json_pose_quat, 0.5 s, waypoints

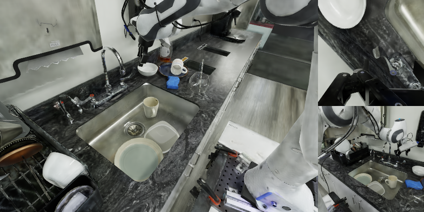R 740 -135 178, 37 -6 -93, -70 64 -32, 70. Camera 214 455 542, 41 -64 -66, -81 -59 7
{"arm": {"position": [0.740, -0.135, 0.178], "rotation": [0.158, -0.410, 0.892, -0.104], "gripper": 0.070}}

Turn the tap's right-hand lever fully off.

{"arm": {"position": [0.702, -0.129, 0.187], "rotation": [0.144, -0.416, 0.893, -0.099], "gripper": 0.069}}
